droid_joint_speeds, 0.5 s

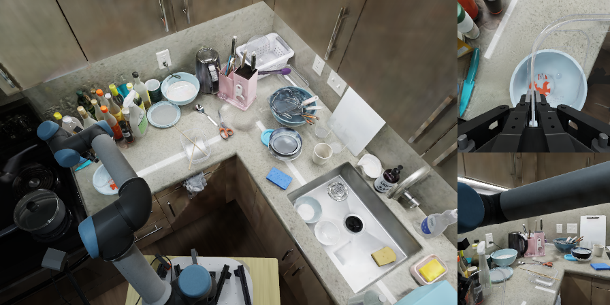R joints -142 -57 66 -95 -105 73, 513 483 200, 10 -25 -96, -58 -80 14, 4. Camera -182 -126 1450, 51 0 -86, 0 -100 0

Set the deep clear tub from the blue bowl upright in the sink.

[0.00, 0.00, 0.00, 0.00, 0.00, 0.00, 1.00]
